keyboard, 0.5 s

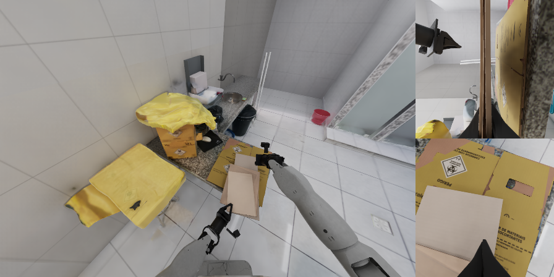R 331 653 482, 3 75 66, 100 1 -7, 0. L 126 747 232, 65 2 76, -1 100 -1, 7. Base. Camera 823, 0 70 72, 100 0 0

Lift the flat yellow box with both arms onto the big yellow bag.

R> d14 r7 w4 i1 e1 l1 L> a7 r16 s3 x7
